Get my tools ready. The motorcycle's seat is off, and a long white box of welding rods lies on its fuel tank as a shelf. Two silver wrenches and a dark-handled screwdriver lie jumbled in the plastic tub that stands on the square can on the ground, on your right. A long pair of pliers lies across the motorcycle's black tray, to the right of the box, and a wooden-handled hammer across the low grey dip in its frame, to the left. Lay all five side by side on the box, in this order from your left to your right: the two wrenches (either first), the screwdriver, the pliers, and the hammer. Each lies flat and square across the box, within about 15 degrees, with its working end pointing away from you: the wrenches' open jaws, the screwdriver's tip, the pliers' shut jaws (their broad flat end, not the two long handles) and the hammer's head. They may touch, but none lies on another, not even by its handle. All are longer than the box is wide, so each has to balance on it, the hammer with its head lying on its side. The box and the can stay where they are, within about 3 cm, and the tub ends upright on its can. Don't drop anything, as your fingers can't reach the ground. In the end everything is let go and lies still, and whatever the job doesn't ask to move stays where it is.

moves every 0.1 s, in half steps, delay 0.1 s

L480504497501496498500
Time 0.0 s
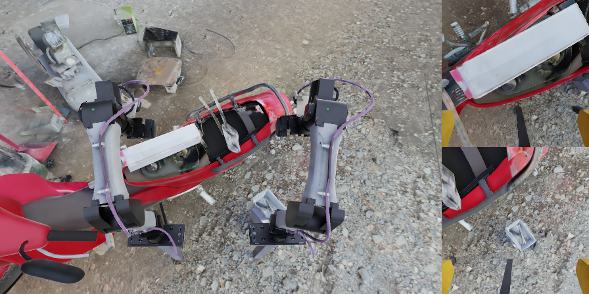C558 R570664372498588547600499506093 L436667367499590544600502499093

L459508491501494498500
L418518482500486494494
L392528477501484490494
L370532475504484486491
L363536478504488485494
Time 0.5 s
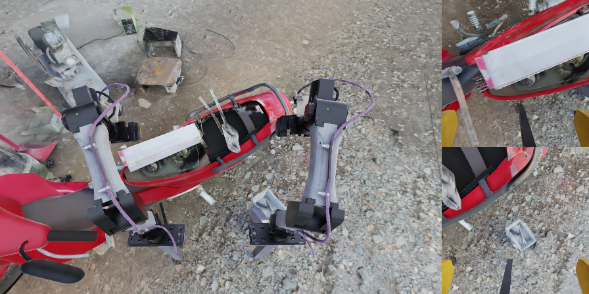C558 R570664372498588547600499506093 L417670361493591541599500517085

L358538482507490483492
L357534484510492484494
L358532489513490489492
L358530491517490492494
L367552493516490494493
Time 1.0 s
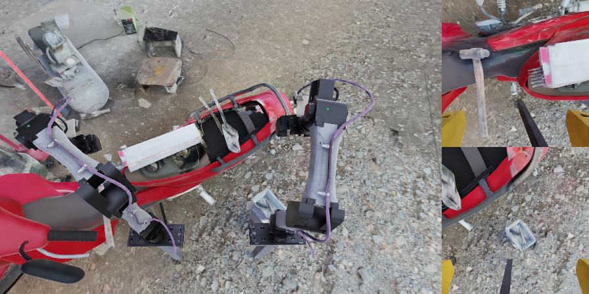C558 R570664372498588547600499506093 L384682353495593537593491535072

L373576495516490494500
L397606499516492496500
L415628502515494498500
L444652508513498497500
L459660514513500499500
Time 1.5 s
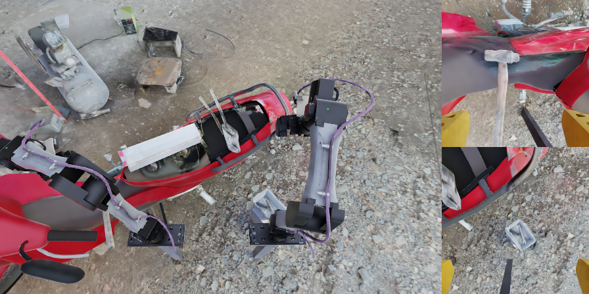C558 R570664372498588547600499506093 L365705349496592538588485545068

L474664520514504504500
L481662524515504506500
L486650529514504508500
L491638535516504509500
L490602537516504509500
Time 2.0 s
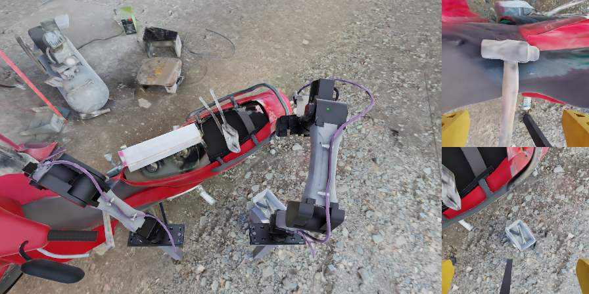C558 R570664372498588547600499506093 L364740348498593538588484545068

L493572535514502508500
L495532534513502506500
L499512529512502501500
L505506520511502497500
L512506516508500494500
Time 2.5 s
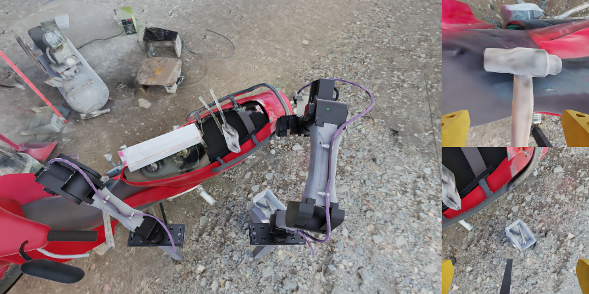C558 R570665372498588547600499506093 L362748351492591540589489544068

L515508514508500492500
L517508513506500491500
L518508511506502491500
L517508507504502493500
L512504503
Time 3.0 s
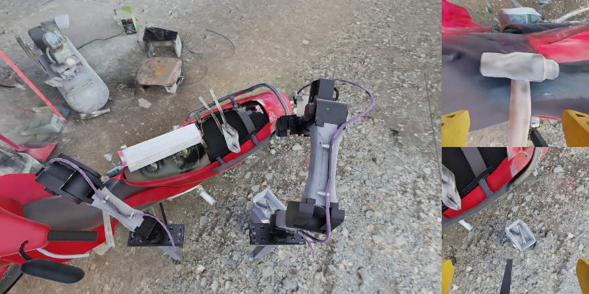C558 R570665372498588547600499506093 L363748353494590543589485543068

L506502502
hold
hold
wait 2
L504520501500500500493
L507538504500502500493
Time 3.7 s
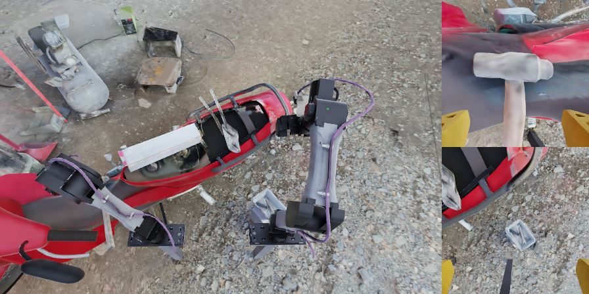C558 R570665372498588547600499506093 L364749353495590544589484543065

L512566509500502500491
L511582513499502502495
L505568514
L494550513502500507500
L482528512504500509500
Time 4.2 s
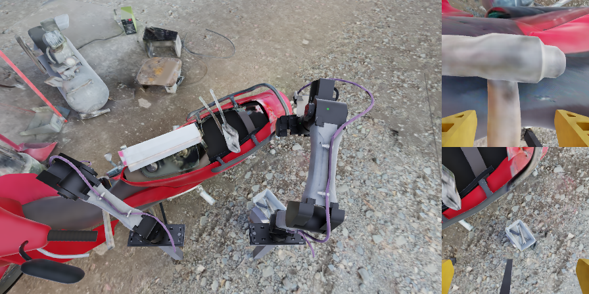C558 R570665372498588547600499506093 L369764354500591542589481541057

L480522511504498509500
L486514507502498507500
L488504505502500507500
L491498504
L494500500
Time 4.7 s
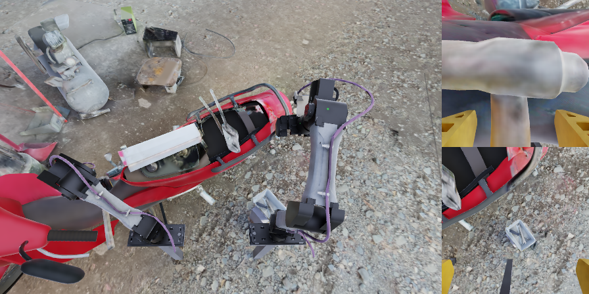C558 R570665372498588547600499506093 L367767355497590544589483541057

L496500501
L496500501
hold
hold
hold
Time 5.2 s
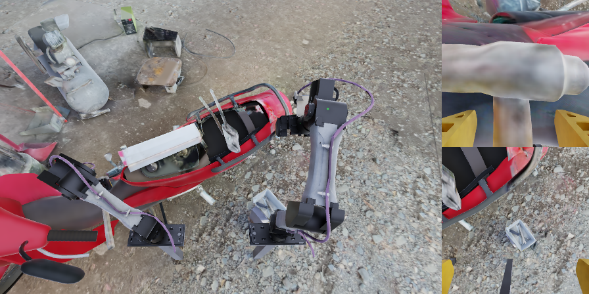C558 R570665372498588547600499506093 L367767355496590544590484541057

hold
L501500498498500499460
L501500498498500499460
L501500498498500499463
L504500499501500498473
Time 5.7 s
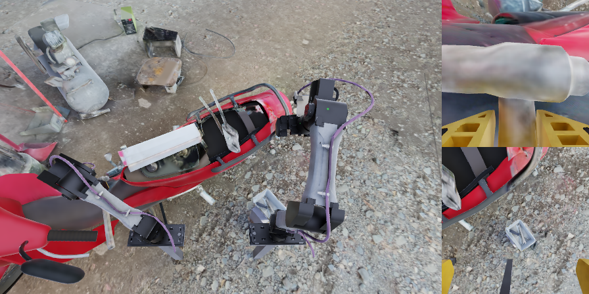C558 R570665372498588547600499506093 L366767355495590544590485542028

L504500499501500498473
L504500499501500498473
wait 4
L498462501501500502490
L493424504502500509490
L493380504499498512490
L493340504498498516490
L478300511500496525490
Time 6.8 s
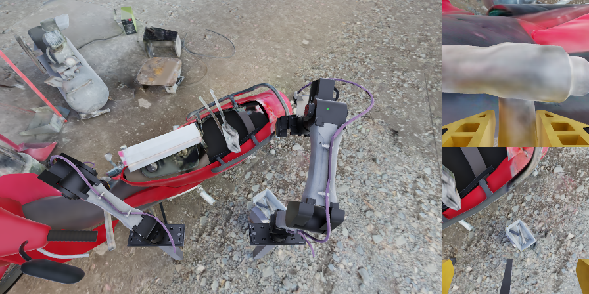C558 R570665372498588547600499506093 L371761353499592539589483542028

L463278515502494532490
L461276512500492531490
L462282509499492529490
L462286509497492528490
L467286508497492528490
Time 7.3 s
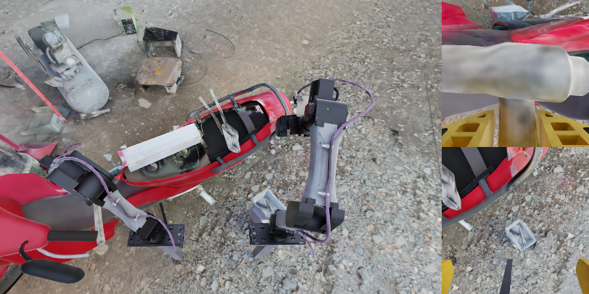C558 R570665372498588547600499506093 L370730354492593536590491543028

L487292525494492529490
L505296543496492532490
L540328575497492532490
L563358598500490531490
L580392604504486530490
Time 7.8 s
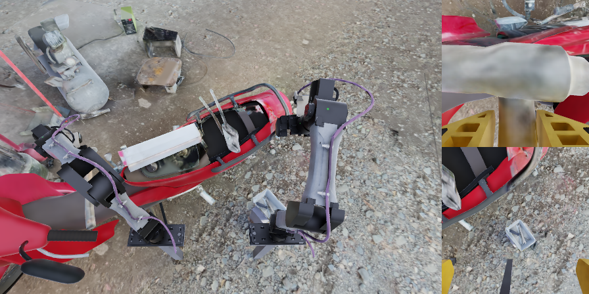C558 R570665372498588547600499506093 L378708366487595528592500540028

L582408605508484531490
L579410598512480532490
L576408595515476535490
L581408590520476534490
L584410589522476533490
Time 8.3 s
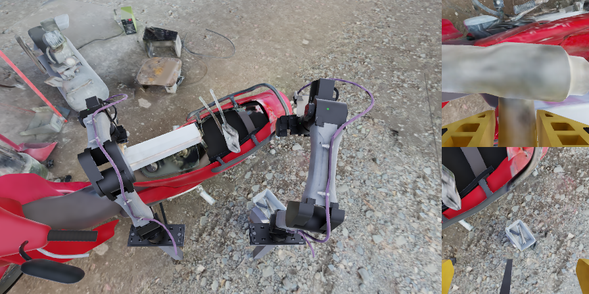C558 R570665372498588547600499506093 L408707384485597520593507536028

L590418582523474529490
L593424577524474527490
L598432568522474525490
L602436560523476523490
L606436551523476523490
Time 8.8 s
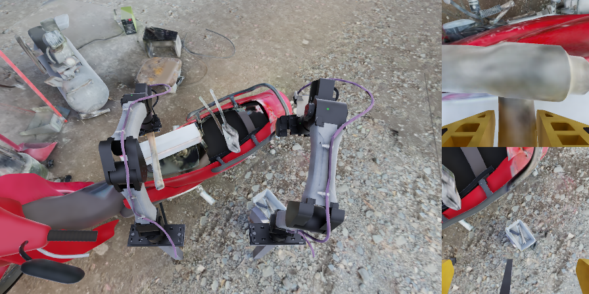C558 R570665372498588547600499506093 L438706395480596519592512536028

L609434548525476521490
L612436545526476519490
L613438541526478517490
L588462536526478517490
L563486534526478517490
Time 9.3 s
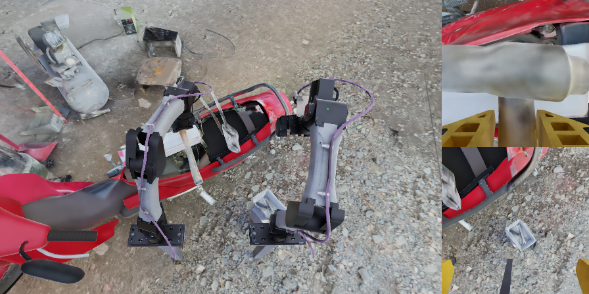C558 R570665372498588547600499506093 L471707399478596519592514537028

L517496529526478517490
L486494538529480516490
L466474541531484517490
L464460542531486517490
L467450545531490515490
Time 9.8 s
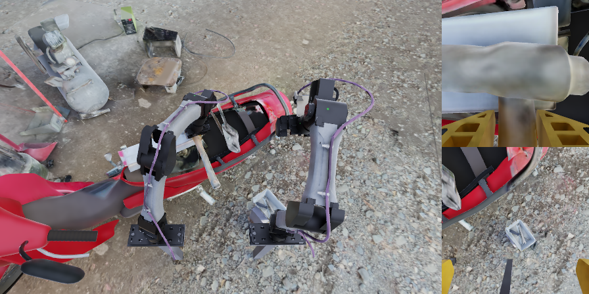C558 R570665372498588547600499506093 L477715397475596516590517540028

L468448543529490514490
L466448541529490516490
L467448539527490516490
L469450537525492515490
L473452532524494513490
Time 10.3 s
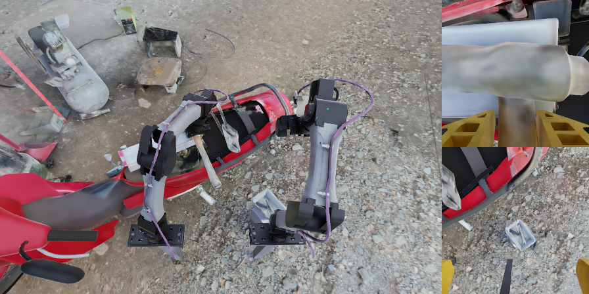C558 R570665372498588547600499506093 L476714399472594519589517543028

L478456529520496510490
L484460523517496507490
L490466514514498504490
L494474507510500503490
L498482499
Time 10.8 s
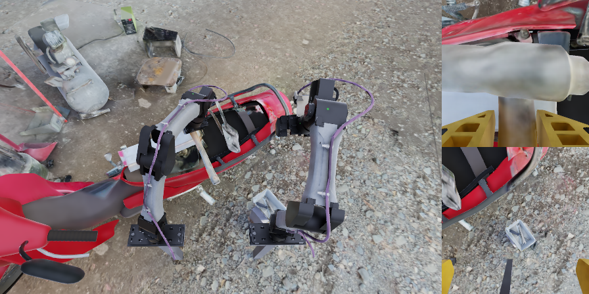C558 R570665372498588547600499506093 L473710403468591526587518546028

L501490498
hold
L503504497
L503506497
L502506499
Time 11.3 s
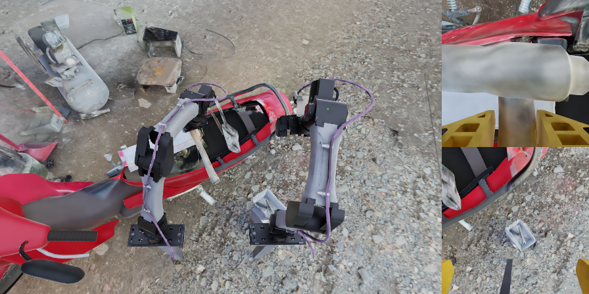C558 R570665372498588547600499506093 L473708403468591528587516547028

L502506499
L502506499
L502506499
L501506498
L501506496
L501506496
L501522496
L499536498
L499548496
L501550498
L503542503
L503534505
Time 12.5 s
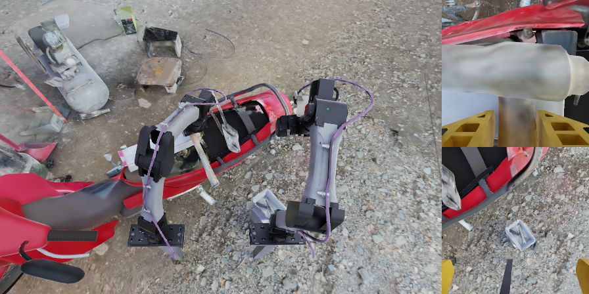C558 R570665372498588547600499506093 L472715402467591526587518547028

L503524505
L501518502
L502514501
L501512498
L501512496
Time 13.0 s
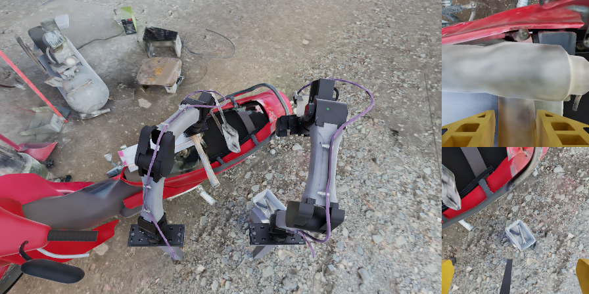C558 R570665372498588547600499506093 L473717403468590529587516547028

L499512496
L501510496
L501508498
L501508498
L501508498
L501508498
L501506498
L501506498
L501506498
L501506498
L501506498
L501506498
L500506500
R504522499496500501500 L500502500498500499524
R510544501489500501500 L500498500500500500524
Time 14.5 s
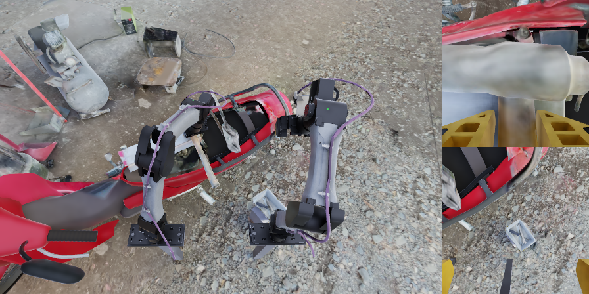C558 R570665372498589546600499506093 L473717403468590528587516547030

R518586496481500501490 L500498500500500500520
R526610497477500502490
R532638496473498501486 L502470501
R535648499475496502491 L503440503501500498500
R537660502477494502486 L510410501498514501500
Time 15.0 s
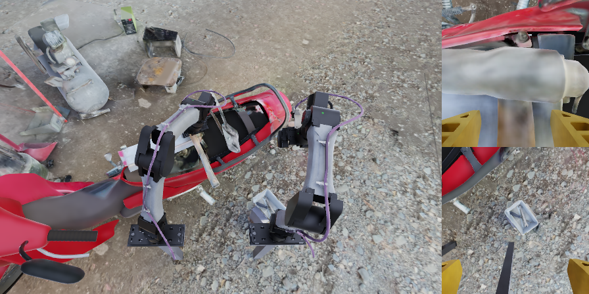C558 R573689368496596528600503505076 L473713405469590531587514547050

R537664502479494503491 L511400489492526508500
R534664503482492504487 L519416474480558521510
R530662504485492502491 L530434467473584532510
R525664507489488501486 L543462464469604539512
R521666508492486500490 L546474467468614543507
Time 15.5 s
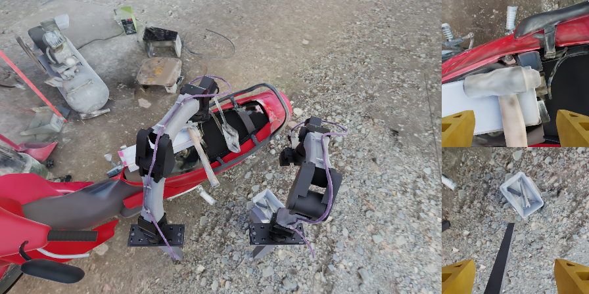C558 R578725364491599508599508506054 L479697406471588538596525515063

R519666507496482499486 L547480473471616546510
R516668509498482499490 L549480480474618545507
R514668508503480497487 L552484483475620545511
R512670507505480497491 L554486485476622543508
R510670503508480494495 L555492488478622544511
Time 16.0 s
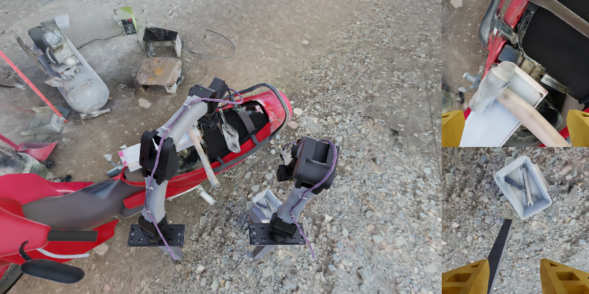C558 R578760361488599500598512515032 L488695403477587544571546446080

R510668503510480492500 L560494491478622542507
R506668500515478492500 L568500493479624538509
R504666501517478490500 L574504495480624536506
R502668499522478487500 L578518496479626534500
R502666499525478486500 L582530495479626534500
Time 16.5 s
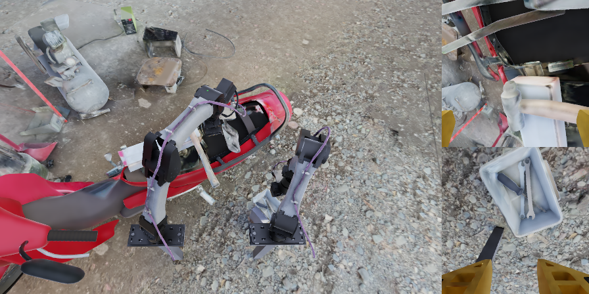C558 R577795356489599500596510526031 L495693402485586549503549413092

R505654514526484486500 L585544498479628534500
R508640531526486488500 L588552497480628534500
R510602540522490489500 L584566504482620530500
R506572533515492492500 L580578509483612524500
R502536517507494496500 L563580513486582515500
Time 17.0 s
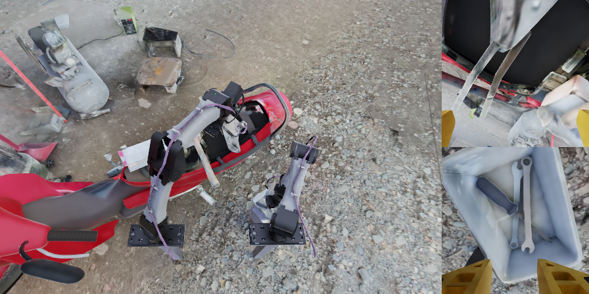C558 R577822359494599511594502533031 L506699404497588547434534432092

R497520497 L549580511488554507500
R492512483 L537562502488532499500
R492510477494496500500 L529552493486520496500
R490510475492498500500 L523544490487512494500
R490510475491498502500 L518542486485508494500
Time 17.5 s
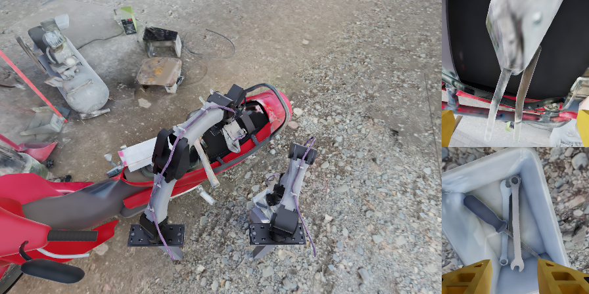C558 R578823362496599515594499534031 L510704408502588547420530448092

R490510477493498502500 L517544484485506496500
R493508481494498500500 L515544481485506496500
R495504488 L515540483485506496500
R497500495 L512528487488504497500
L508510492495502497500
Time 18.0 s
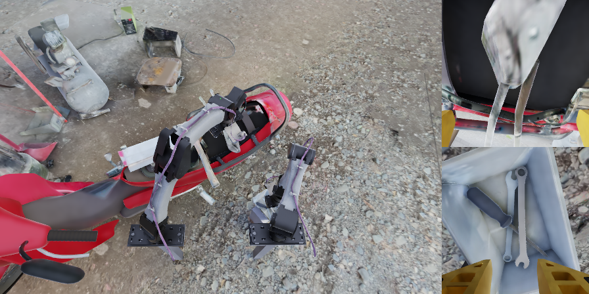C558 R577824359495599512594500535031 L511709406504591542419528448092

L503500495
L501496498
L501494498
L500492500
L500492500
L500492500
L500492500
L500492500
L500494500
L500494500
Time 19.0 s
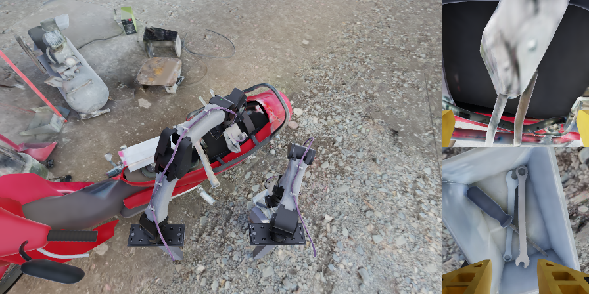C558 R577824359496599512594500535031 L512710405505591540419528448092

L498492501
L498492501
L498494501
R508512492 L499510510
R515526483500498500500 L502528517501498498500
R525552467498498499489 L505554528501496498496
R535574454498496501489 L504582538499494498500
R530576465500496500493 L503590536496496499500
R521566483502494499500 L500592531494496500500
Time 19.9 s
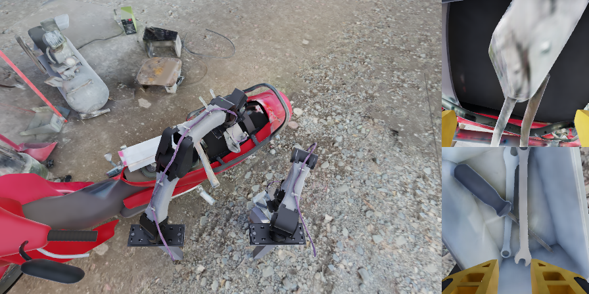C558 R581834352495600507594502534020 L514715409507590543420530449089

R510552503505494497500 L495574526494496500500
R506544510507496498500 L495560526
R503528505 L495548519
R502516501 L494540515
R502508501 L493536512
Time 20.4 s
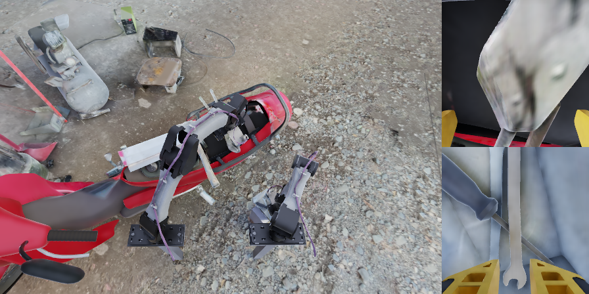C558 R582841352495600508593502536020 L515721411506590542420530448089

R503506503 L491534510
R503506505 L491534510
R503506505 L492534508
R501506502 L492530506
R501504502 L497516503
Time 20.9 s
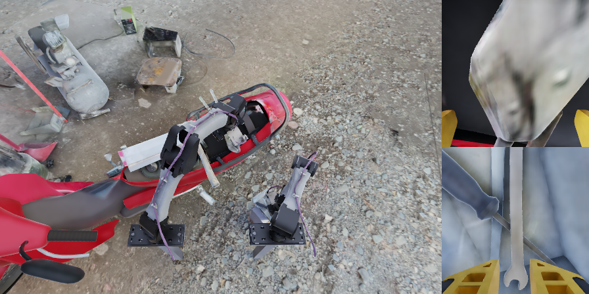C558 R582842352495600508593501536020 L513725412506591540421529446089

L501504502
R501500504 L504498501
L502496501
hold
hold
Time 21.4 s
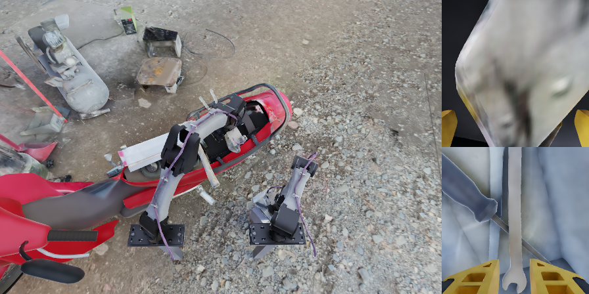C558 R582842352496599509593500537020 L513726412506592540421529446089

hold
R498508499 L500498500502500501460
R498518499 L500498500502500501460
R497526497 L500498500502500501460
R495526495 L502498501502500499460
R497516497 L502498501502500501460
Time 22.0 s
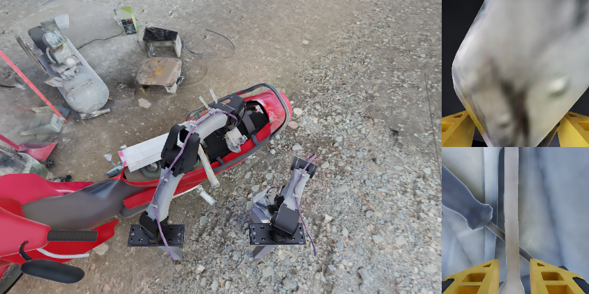C558 R583845353496599510593499537020 L513726412506592540421528446059

R497508495 L502498501502500501460
R497502497 L499454489505500497490
R497502495 L495410480507500496490
R495502495 L488372460508496494490
R497500495 L478330442506490491490
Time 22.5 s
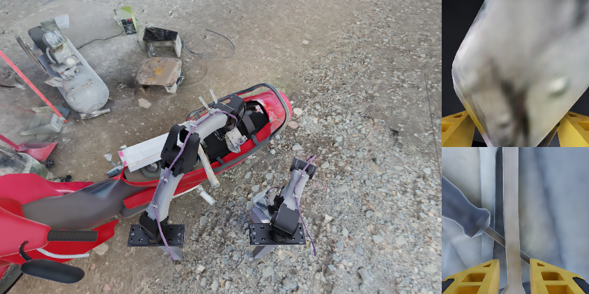C558 R583846353497599511593499537020 L512726410505592538420526446059

R497500495 L458314439508460479490
R495500495 L443316443508430469490
R497500495 L429356456505408464490
R497500495 L418404466502396463490
R497500495 L409442476497388464490
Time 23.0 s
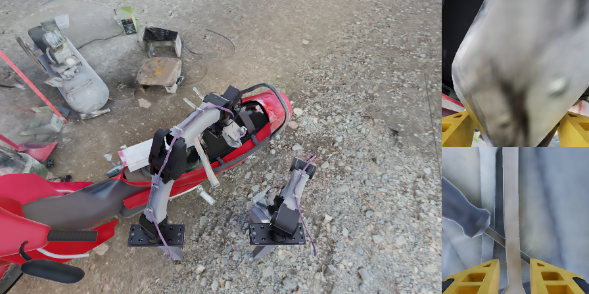C558 R583846353496599511593499537020 L505704401504592539448535422059

R497500495 L404458478495384465490
R497500495 L408454479497382466490
R497500495 L416444480501382465490
R497500495 L417434476505382466490
R497500495 L416428473506382469490
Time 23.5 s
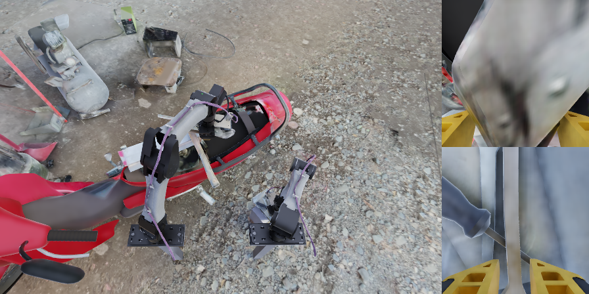C558 R583846353496599511593499537020 L489708400493595530517531406059

R497500495 L413428468506382471490
R497500495 L412430466503382472490
R497500495 L412434464503382474490
R497500495 L413438460500382475490
R497500497 L417440461500382477490
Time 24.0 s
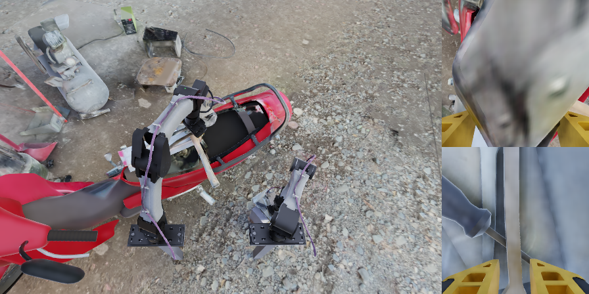C558 R582846353496599511593500537020 L473705397487597521577523441059

L420440460502382478490
L420438460501382480490
L421436462501382482490
L423440463500382484490
L425444463498382485490
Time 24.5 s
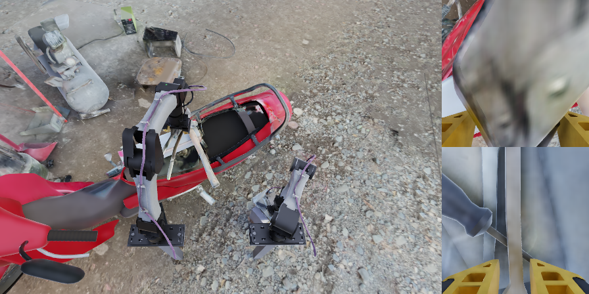C558 R582846353496599510593500537019 L457705394487599506599513507059

L435470464497392487490
L441494464495400486490
L463510467496428491490
L481520470496454493490
L498498483503474497490
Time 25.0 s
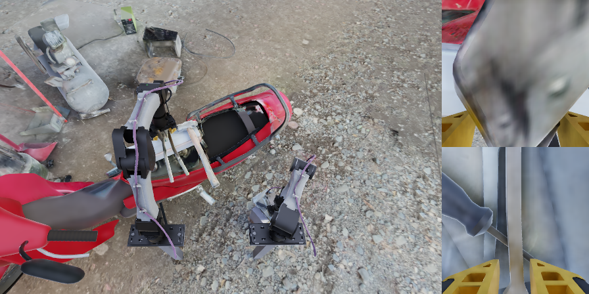C558 R582846353496599510593500537019 L446710390491599494581510557059

L503480495507486498490
L503468497509492498490
L502466492506494500490
L501466488504496499490
L502466486
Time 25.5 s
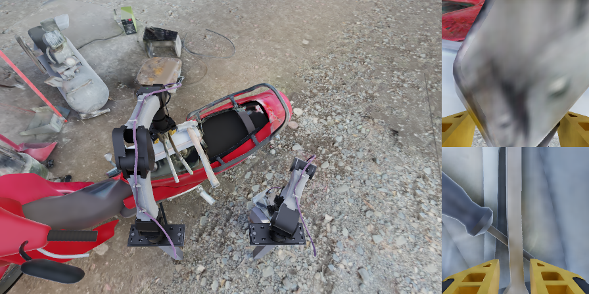C558 R582846353496599510593500537019 L446712391493600496579508561059

L502466486
L502468486
R503500503 L500476485
R503500503 L501488490
R503500505 L499498496
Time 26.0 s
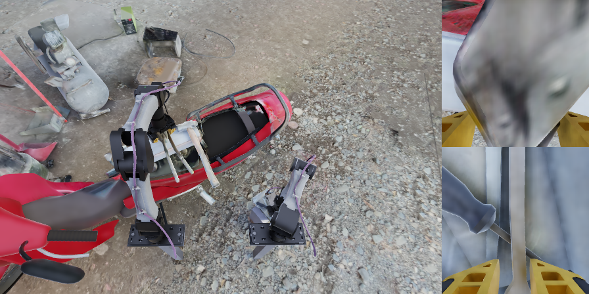C558 R582846352495599510593501537019 L446708389493600498578507562059

R503500505
R503500505 L499502504
R503500503 L501502504
R503500503 L501502504
R503500505 L501502504
R501500504 L499502504
R503500505 L499502504
R503500503 L499502504
R503500503 L501502504
R501500504502498499481 L501516504
R501500504502498499481 L501532504
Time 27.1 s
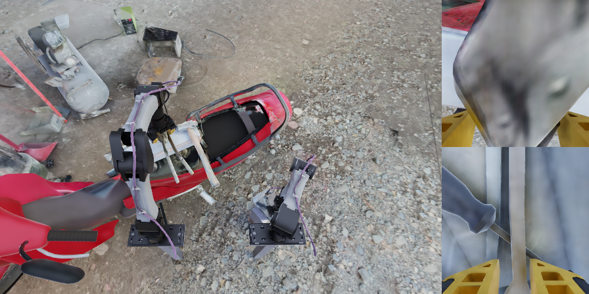C558 R582846352495599510593501537011 L446707389493600497578507562059

R501500502502500499491 L499546504
R502500501501500498491 L499560502
R502500501500500500491 L500558500
L499550504
R514468525505500497491 L500536506
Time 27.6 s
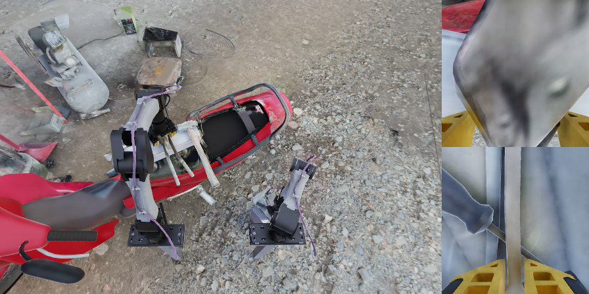C558 R582846352495599510593501537010 L446713389493600497578508562059

R526434550512500495491 L501530504
R521402547512500495491 L500526500
R521380553514500493491 L499524498
R516378550515500492491 L499524496
R509384536512500493491 L499524496
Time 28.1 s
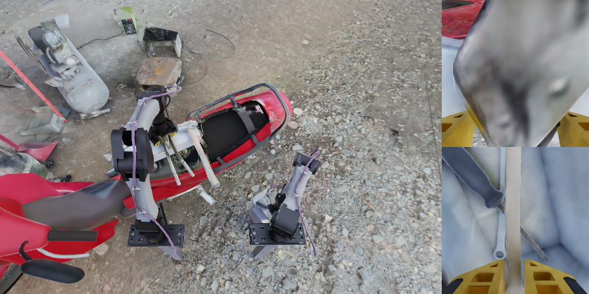C558 R582831352496599510593500537010 L446714390493600499578506562059

R495428509505500497491 L501520496
R487464488498502499491 L501514498
R493488494 L499508502
R499490504 L499506502
R505492512 L500506500
